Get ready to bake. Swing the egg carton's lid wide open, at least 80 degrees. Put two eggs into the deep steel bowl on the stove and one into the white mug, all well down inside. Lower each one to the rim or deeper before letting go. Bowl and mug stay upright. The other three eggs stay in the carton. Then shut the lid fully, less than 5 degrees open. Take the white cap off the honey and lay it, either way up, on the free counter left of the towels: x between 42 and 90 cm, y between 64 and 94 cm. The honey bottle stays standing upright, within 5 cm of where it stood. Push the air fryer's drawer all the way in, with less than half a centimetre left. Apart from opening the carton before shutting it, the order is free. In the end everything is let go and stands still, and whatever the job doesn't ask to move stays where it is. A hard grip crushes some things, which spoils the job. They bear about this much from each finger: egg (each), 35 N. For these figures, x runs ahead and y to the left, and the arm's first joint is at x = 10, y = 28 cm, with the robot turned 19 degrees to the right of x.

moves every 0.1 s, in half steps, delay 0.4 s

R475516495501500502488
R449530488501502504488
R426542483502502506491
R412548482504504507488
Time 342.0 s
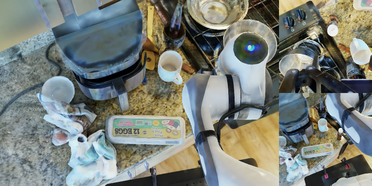C571 R565738339506598519400505503087e554663207

R410548479506504508488
R412548474506506508491
R413546473506506508488
R415546472506506508488
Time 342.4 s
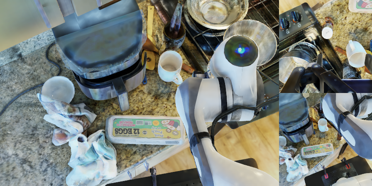C571 R559743338505598517400504502073e554663207

R416544473508506509491
R416544473506506511488
R416546473505506509488
R416546473505506509491
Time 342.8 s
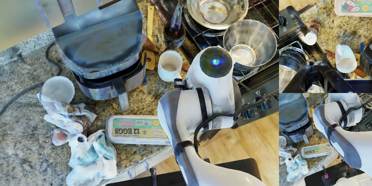C571 R545751335502598518400502503055e554664206

R416546476506506508488
R414546478505506509488
R415548479505506509491
R415550479505506509488
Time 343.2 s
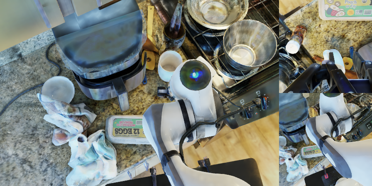C571 R533758332499598519400498505038e554664205

R415552482504506507488
R415552482502506509491
R414552483502506509488
R416550486502506509488
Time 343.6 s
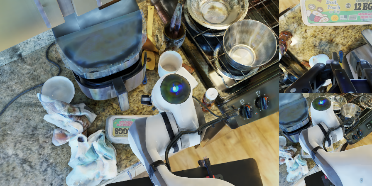C571 R520765328496598521400495506024e554664206

R423548488502506509491
R438538491501506507500
R454532507499504506500
R467524520
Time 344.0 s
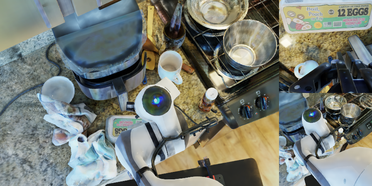C571 R508772325493597523401492507006e553662210

R473518527
R474512532
R479508531
R481508531
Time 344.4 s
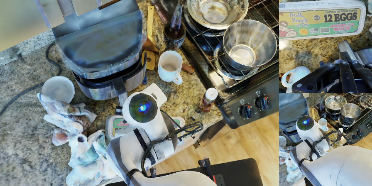C571 R499778324491597524401489508001e551661216

R484506528
R487506529
R489506527
R492504525
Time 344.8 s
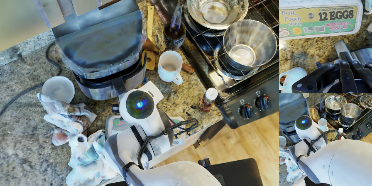C571 R496780327490597523401488508001e549660222

R495502519
R497500515
R499498514
R499496511
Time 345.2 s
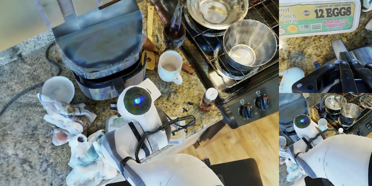C571 R494781329490597523401487508001e547659226

R502496512
R500498510
R501500507
hold
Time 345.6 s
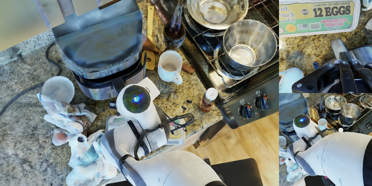C571 R494782330490597522401487508001e547659227

hold
hold
hold
hold
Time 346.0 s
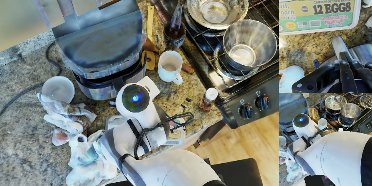C571 R494782331490597523401488509001e546659228

hold
R497500503
R494502508
R493502511
R491504515
R491504518
R493504516
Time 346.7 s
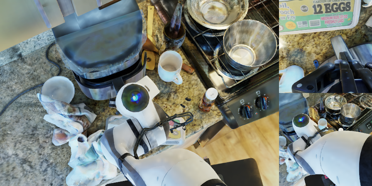C571 R494782332490597524401488509001e546659229

R491502518
R492502519
R493502516
R493502516
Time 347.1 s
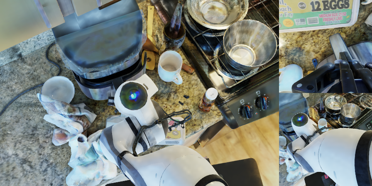C571 R493782333490597524401488509001e545659230

R491502518
R493502516
R492500519
R491500520
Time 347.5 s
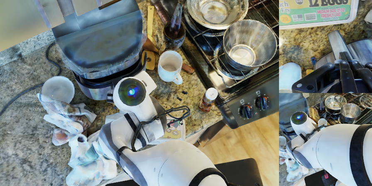C571 R492782336490597524401488509001e544659233

R491500520
R491500523
R491500523
R491500520
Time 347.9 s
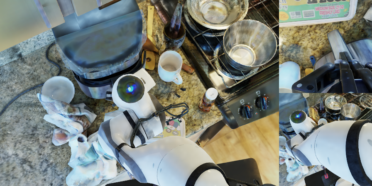C571 R491782338490597524401488509001e544659235

R491500520
R489500522
R491500520
R491500520
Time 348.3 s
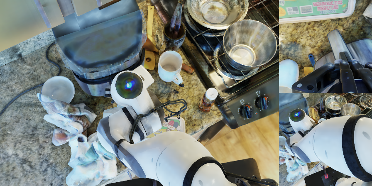C571 R490782340490597524401488509001e543659238

R491500520
R491500520
R491500523
R487498529
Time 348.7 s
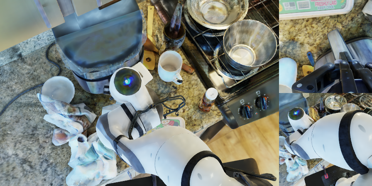C571 R489782343490597524401488509001e543659240

R500500500
hold
hold
hold
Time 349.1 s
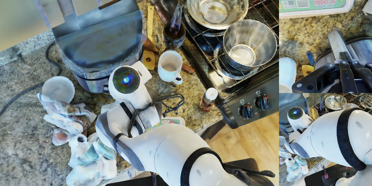C571 R489782343491597523401489509001e542659241

R514500473495508507499
R525500446492516512499
R539500421487522516499
R555500416484526518499
R565496418482530522499
R574498429478532526499
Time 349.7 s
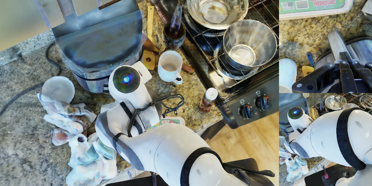C571 R489783343490597522402487512001e543659241

R576500435476534528499
R575502440474534529499
R569504443474534532499
R565504444474532532499
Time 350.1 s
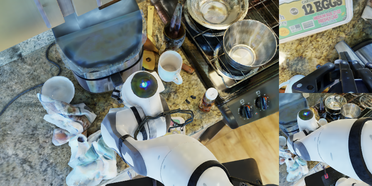C571 R496784335483597517407479529001e545659235

R562502443475532533499
R559502446475532533499
R560500448475534536499
R560500450475534536499
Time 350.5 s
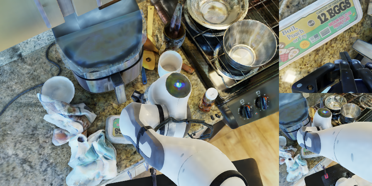C571 R508786330473596511419472551001e550659230

R560502453475534536499
R555504457478536536499
R553506461478536536499
R547508466478536536499
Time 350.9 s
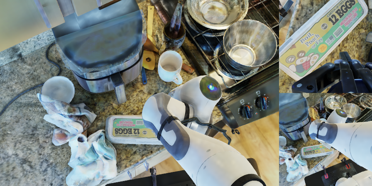C571 R520788326462592506436469570001e553659228

R542512473476536538499
R537516479476536538499
R537520485476534538499
R538522492476534538499
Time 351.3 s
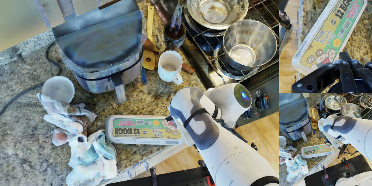C571 R531790322450586506457470585001e556659228

R540522501478536536499
R540524508478536536499
R542526510478536536499
R540528511478536536499
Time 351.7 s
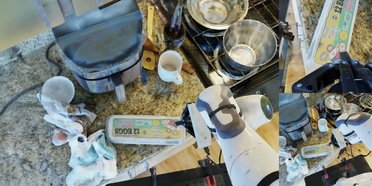C571 R539793319439579508480475595001e558659232

R540530511478538536499
R536542512481534534499
R531550513484530528499
R520540512489520522499
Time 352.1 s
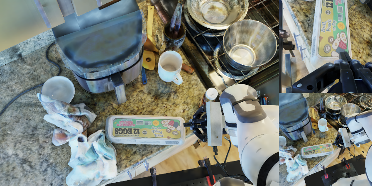C571 R546798319429570513504486599001e560659243

R510540512494510515499
R500534513500502510499
R496530514504500507499
R493526514504500507499
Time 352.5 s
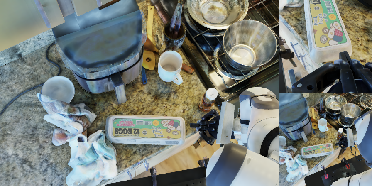C571 R552804319424561520523498597001e562662257

R490520513504500507499
R489516512505500506499
R490514510506500508499
R490510510506500508499
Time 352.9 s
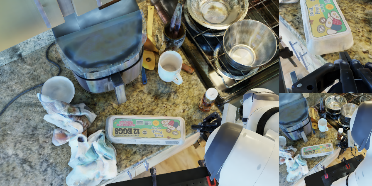C571 R554811320423560520526501596001e562666268

R492510512505500506499
R493506511505500506499
R493500511505500506499
R492494509506500508499
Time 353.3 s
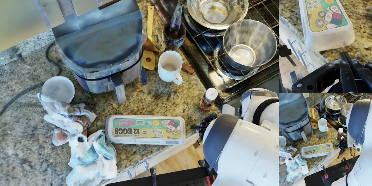C571 R553815320423560520526502596001e562669273

R492490509506500508499
R492490509506500508499
R492488509507500505499
R494492508505500503499
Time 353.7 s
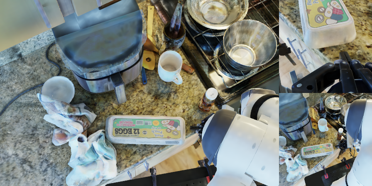C571 R553817320423560519526502597001e562670276

R495494507
R497496503
hold
hold
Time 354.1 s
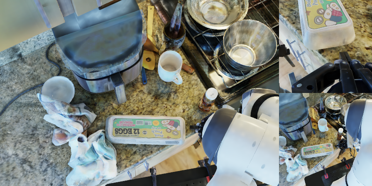C571 R553816321421558520526501597001e563671276

hold
R497504500
R493510501
R493512501
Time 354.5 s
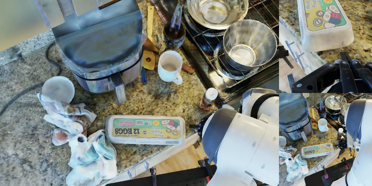C571 R552816321421557521526500597001e563671276

R490518500
R492520499
R493520501
R493520501
R494522502
R494520502
